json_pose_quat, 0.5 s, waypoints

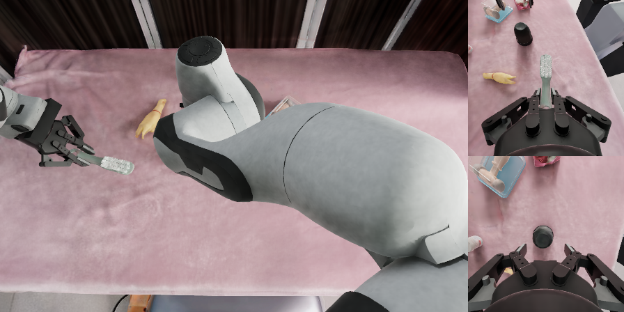R 564 21 133, -1 3 -100, -100 9 2, 85. L 545 328 134, -14 -47 -87, -97 24 3, 23. Camera 224 -40 862, 39 1 -92, -3 -100 -2
{"right": {"position": [0.564, 0.021, 0.133], "rotation": [0.004, -0.673, 0.740, 0.014], "gripper": 0.085}, "left": {"position": [0.545, 0.328, 0.134], "rotation": [0.210, 0.597, -0.760, 0.148], "gripper": 0.023}}

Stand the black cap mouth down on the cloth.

{"right": {"position": [0.573, 0.019, 0.112], "rotation": [-0.002, -0.680, 0.733, 0.000]}, "left": {"position": [0.535, 0.376, 0.127], "rotation": [0.211, 0.587, -0.766, 0.154], "gripper": 0.000}}
